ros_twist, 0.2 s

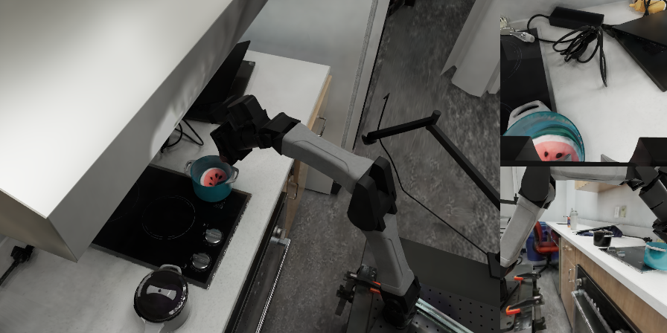R 559 -25 98, 77 -2 -64, -2 -100 1, 34. Camera 68 515 883, 40 -52 -75, -79 -61 0

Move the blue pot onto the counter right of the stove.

twist: {linear: {x: 0.017, y: 0.001, z: -0.033}, angular: {x: 0.02, y: 0.06, z: 0.01}}
gripper: {position: 0.034}
